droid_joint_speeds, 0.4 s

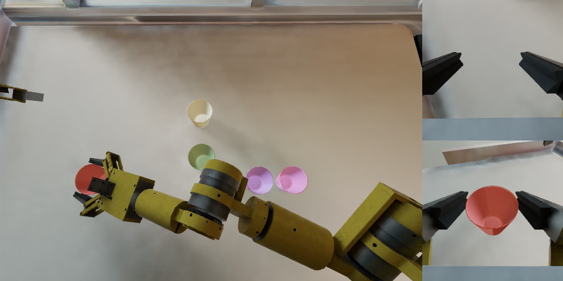R joints -35 107 41 -52 40 47 -11, 389 305 149, 23 79 -56, 96 -28 0, 74. L joints 17 48 -47 -74 -57 101 -19, 618 505 151, 34 -8 -94, -24 -97 0, 89. Camera 334 -10 703, 26 1 -96, 1 -100 -1

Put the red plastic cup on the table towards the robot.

[-0.04, -0.01, -0.15, 0.12, 0.08, -0.20, -0.01, 0.31, 0.00, 0.00, 0.00, 0.00, 0.00, 0.00, 0.00, 0.00]
